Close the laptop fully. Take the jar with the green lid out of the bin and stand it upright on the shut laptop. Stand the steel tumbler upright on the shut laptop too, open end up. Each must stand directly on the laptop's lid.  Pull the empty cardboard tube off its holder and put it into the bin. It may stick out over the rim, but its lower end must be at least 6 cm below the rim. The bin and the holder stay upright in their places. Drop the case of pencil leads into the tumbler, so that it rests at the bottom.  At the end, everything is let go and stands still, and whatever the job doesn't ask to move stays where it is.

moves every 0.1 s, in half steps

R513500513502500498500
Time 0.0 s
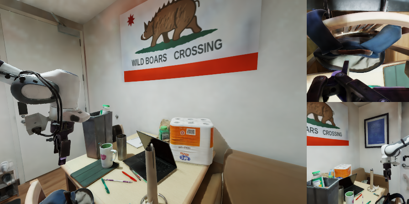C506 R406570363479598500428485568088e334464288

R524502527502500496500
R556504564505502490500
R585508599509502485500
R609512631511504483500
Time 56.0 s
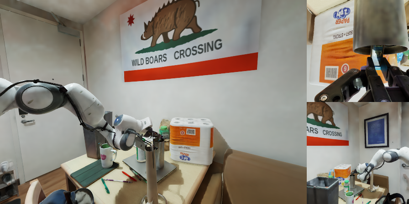C506 R514583453565551557434500575018e401506357

R500500502502500500540
R500498502500500500540
R502498502500500500540
R502498500500500500540
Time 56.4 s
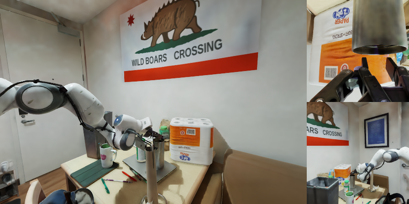C506 R514583454565551557434500575040e401505357

R498486496500500500538
R493476492500500500530
R480444475500502502521
R467416456498502504512
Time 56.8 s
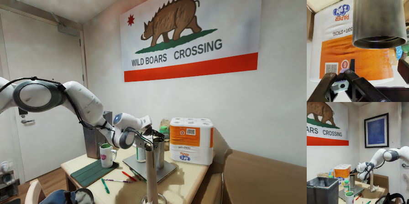C506 R514579453565550557434500575072e399502355

R454400415493508512500
R442392378487512521500
R434400344484516529500
R426408322482518533500
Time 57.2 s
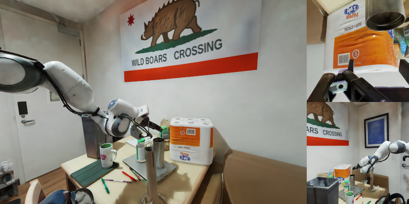C506 R510566442564556552437499578074e393487347

R421426309480520533500
R421438305480520533500
R423456309480520531500
R428466316482520529500
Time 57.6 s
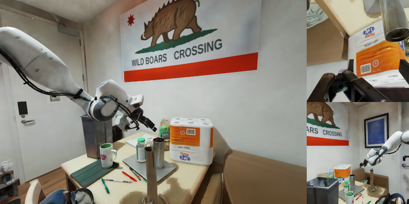C506 R499555411556574537447498585074e377469328

R439478334486520525500
R450484349487518521500
R464490374491516517500
R475494389493516512500
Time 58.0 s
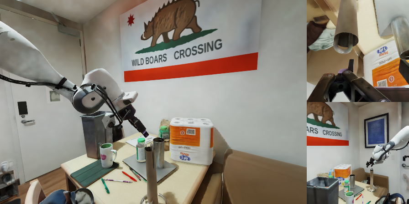C506 R491554391550582527454499589074e365463318

R486494413495514508500
R495492430496512506500
R505488448498510502500
R511486459498508500500
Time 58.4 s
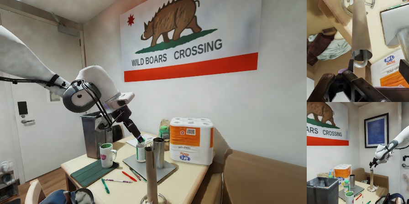C506 R486556380546586522458499591074e360462314

R516484471500506498500
R521484479500506496500
R523482484500504496500
R525482486500504496500
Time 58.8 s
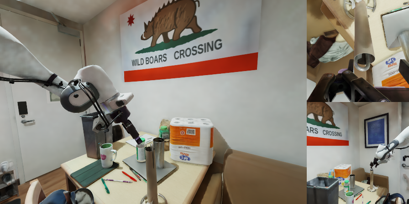C506 R485557378545587521459499591074e359462313

R525480488500504496500
R527480488502504494500
R525480490502504494500
R522484497
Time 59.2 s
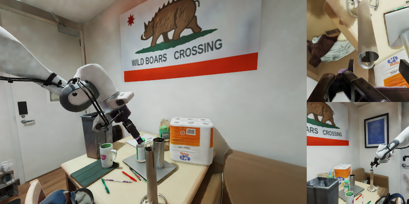C506 R486555376546587520459500591074e359461313

R518490503
R512496507
R507500508
R504504506
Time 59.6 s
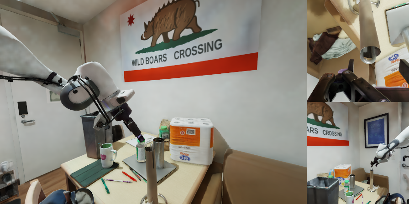C506 R488553376547586520460500591074e359461312

R504506506
R504506506
R502506506
R502506504
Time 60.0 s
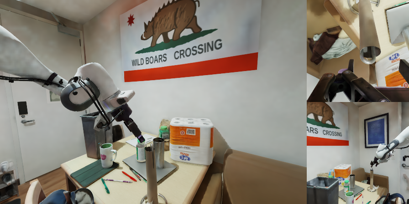C506 R488554376547586521460500592074e359462313

R500502504
hold
hold
hold
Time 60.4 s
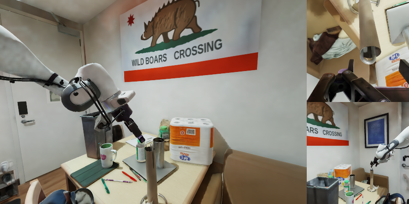C506 R489554376547586521460500592074e360462313

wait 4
R504510500
R508518499
R518542503
R530562506
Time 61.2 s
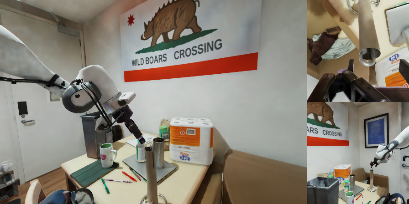C506 R489557377547586521460500592074e362462314

R541574509
R547580511
R549572509
R547562509
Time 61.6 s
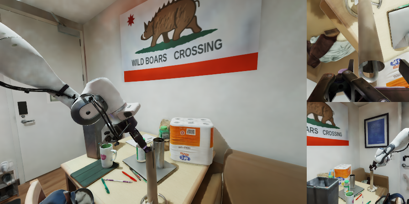C506 R493568379547586520460500592074e370464319

R540546505
R534536504
R528524500
R524516496
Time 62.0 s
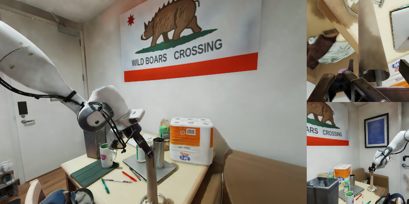C506 R497574381547586520459500591074e375467322

R518510495
R514506493
R511502491
R509502491
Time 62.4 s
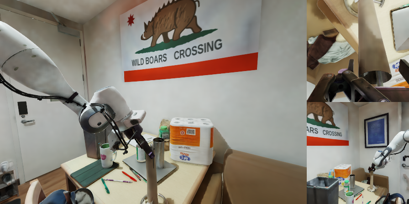C506 R498575382547586520460500591074e377468323

R509500491
R507502491
R506502494
R502502496
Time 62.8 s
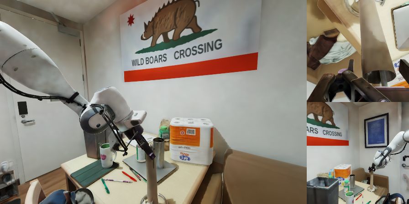C506 R499575381547586520461499592074e377468323

hold
hold
hold
hold
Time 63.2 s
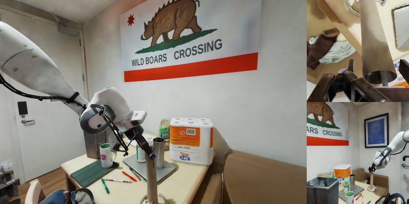C506 R499575380547586521461500592074e377468323

hold
R500498500500502500460
R500498500500502500460
R500498500500502500460
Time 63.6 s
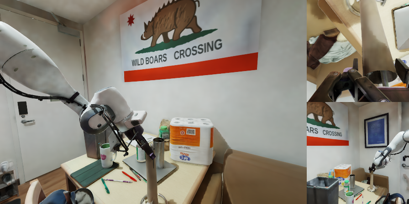C506 R499575380547586521460500592057e377468323

R498498502500502500460
R498500502500502500460
R498500502500502502460
R498500502500502502460
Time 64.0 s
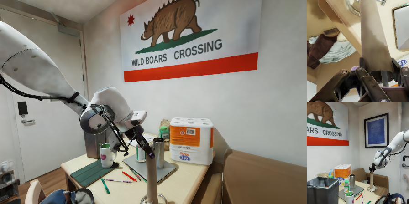C506 R499575380547586521460500592043e377468323

R498484502500502502460
R498468502
R496426500
R494388496
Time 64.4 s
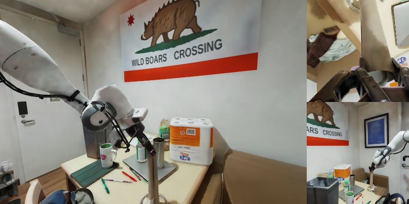C506 R501570381548585521461500592043e376467322

R488342495
R484312493
R479296491
R479294491
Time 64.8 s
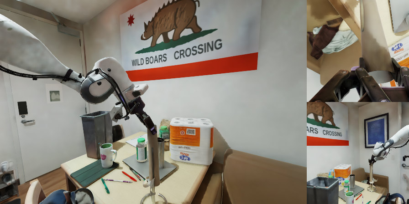C506 R501544381548585520462500592043e367464317

R480298493
R484304495
R488308499
R490312501
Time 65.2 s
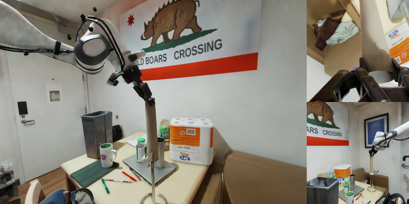C506 R500513380549585520463500593043e361462314

R492312505498494504490
R491312511498492504490
R461336545500484504490
R435362582502476504490
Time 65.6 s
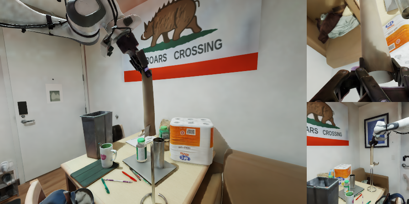C506 R496484381549585520462500592043e360462314

R402418623502468504490
R377464648502462504490
R362494659504458504490
R350508654504456504490
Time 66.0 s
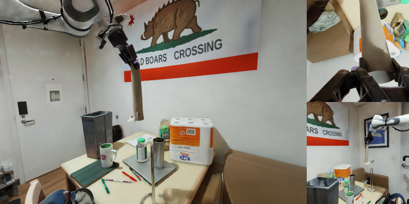C506 R482475400545584529450498586043e359462316

R341510645506458502490
R337510639506458500490
R337510637508458497490
R339510637510458495490
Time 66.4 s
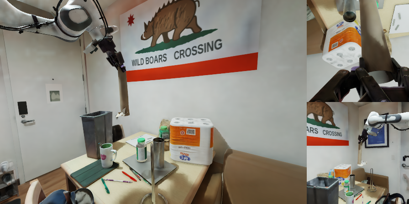C506 R457475426538583541432495573043e354461316

R341512637510458493490
R343512637510460493490
R343512637510460493490
R345512638512460493490
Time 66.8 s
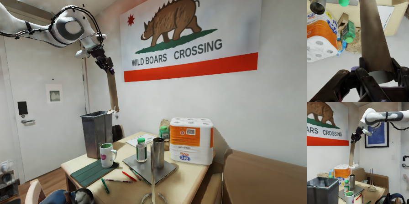C506 R433475448532580551420494559043e352461318

R349510642511462491490
R353512646511462491490
R355512650511462491490
R360510653513464489490
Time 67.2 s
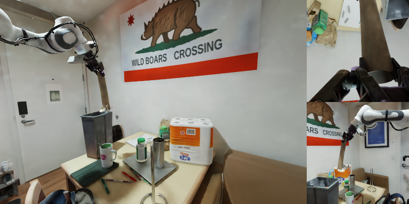C506 R409476470524575561410494543043e351462322

R364506655513464487490
R364502659513466487490
R378524660507470490490
R392546661503472492490
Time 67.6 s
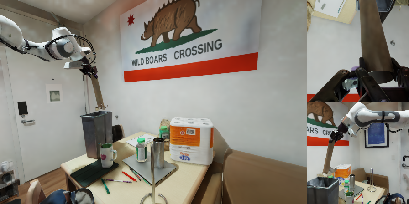C506 R389477488518571568404498528043e353464330

R427584647494480498490
R459614637486486503490
R486624617482492505490
R499622600480496505490
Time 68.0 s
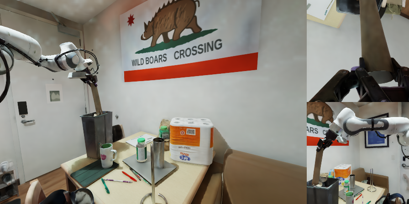C506 R378492506513575565402500519043e358472347

R503600580482498505490
R502578564484498505490
R503552548488500505490
R504536536490500503490
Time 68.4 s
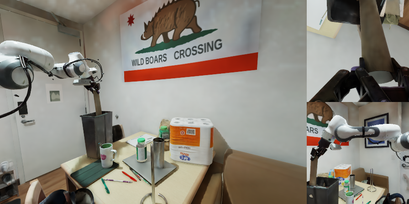C506 R377509517509581559402499517043e361482361

R506520524494500500490
R507512516
R509506507
R510502503
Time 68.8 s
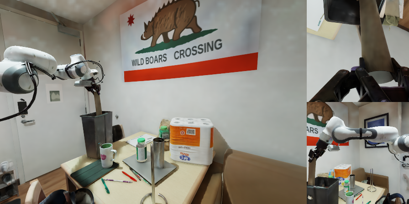C506 R377511520509581558401499517043e361485365

R510502499
R508502499
R508504497
R508504497
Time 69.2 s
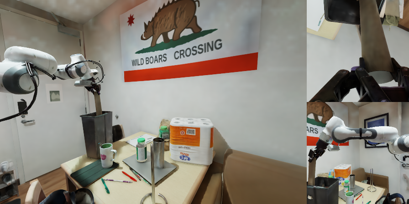C506 R377510520509581558402499517043e361486365

R508504499
R506502500
hold
hold
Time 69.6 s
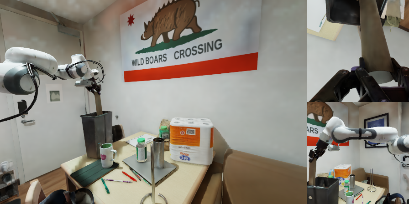C506 R378511520510582557402499518043e361486365

hold
hold
R500504502498500500490
R500510506
R501512510496500500490
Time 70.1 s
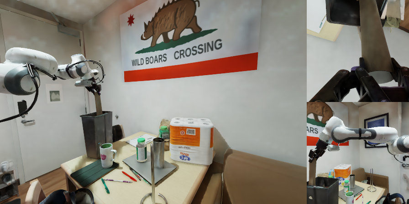C506 R378511520510582556402499518043e361487366

R501514514
R501516516
R501516516498500502490
R503516514496500502490
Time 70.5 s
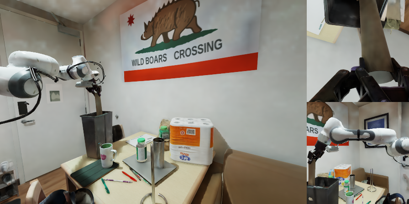C506 R378514521509583554402499518043e361490369

R503514514
R503510516
R503512516498498500490
R503514514
